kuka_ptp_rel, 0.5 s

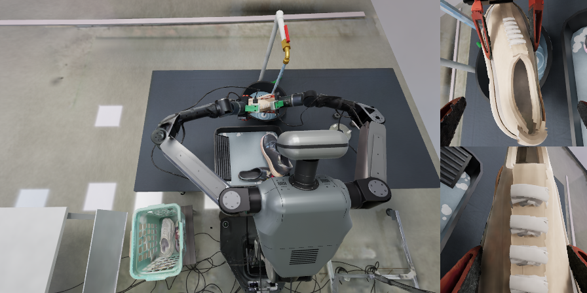R joints 32 148 -81 5 -27 -61, 521 5 238, 21 84 -50, 79 16 60, 63. L joints -44 132 -56 20 46 20, 472 104 297, 41 -61 -68, -83 5 -55, 91. Camera -67 288 1166, 36 -2 -93, -6 -100 0

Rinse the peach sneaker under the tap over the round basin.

R: PTP_REL {A1 0.04, A2 -0.04, A3 0.11, A4 -0.26, A5 0.01, A6 0.19}
R: GRIP(22.4)
L: GRIP(91.1)
